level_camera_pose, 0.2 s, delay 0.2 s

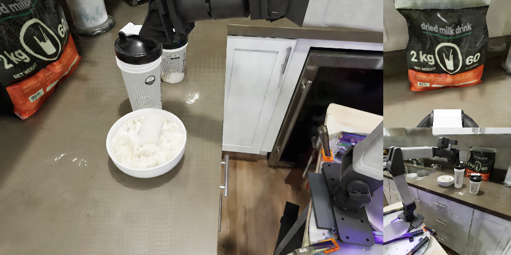R -80 257 468, -89 26 38, 39 0 92, 31. Camera 493, 0 75 66, 100 0 0
R480564367411526538539500592031

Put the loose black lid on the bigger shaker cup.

R479566367410524537538500592000
